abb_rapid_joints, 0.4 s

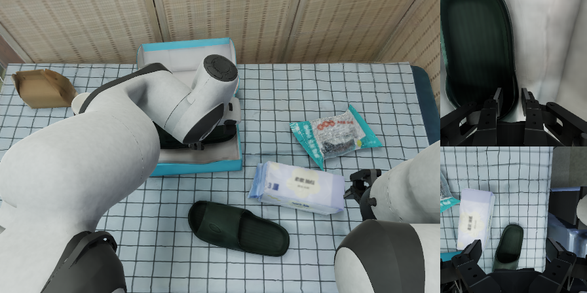R joints 0 -40 0 -154 0 113 45, 327 -250 304, -2 1 -100, -100 0 2, 85. L joints -15 36 -7 -102 22 130 5, 596 60 55, -3 24 -97, -100 -7 1, 26. Camera 254 -18 849, 37 0 -93, 0 -100 0
T_ROB_R: MoveAbsJ [-0.3,-40.4,0.1,-153.9,0.3,112.7,44.8], vmax, fine, tool0;
T_ROB_R: g_MoveTo 85.0;
T_ROB_L: MoveAbsJ [-14.6,36.3,-7.2,-102.4,22.3,129.8,4.7], vmax, fine, tool0;
T_ROB_L: g_MoveTo 26.4;

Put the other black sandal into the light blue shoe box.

T_ROB_L: MoveAbsJ [-15.5,29.0,-9.0,-103.8,20.2,124.3,6.5], vmax, fine, tool0;
T_ROB_L: g_MoveTo 32.6;
